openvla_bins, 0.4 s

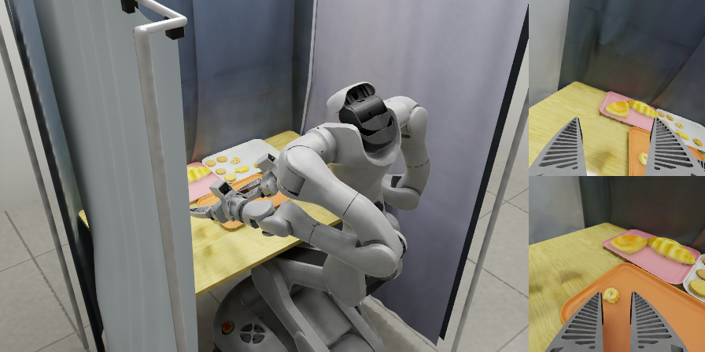R -96 79 1960, -82 42 39, 11 -56 82, 48. L -196 71 1758, -61 -12 79, 65 -65 40, 119. Camera 1235, 0 -83 -56

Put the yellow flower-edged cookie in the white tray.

126 132 123 129 124 127 105 128 128 128 128 128 128 253
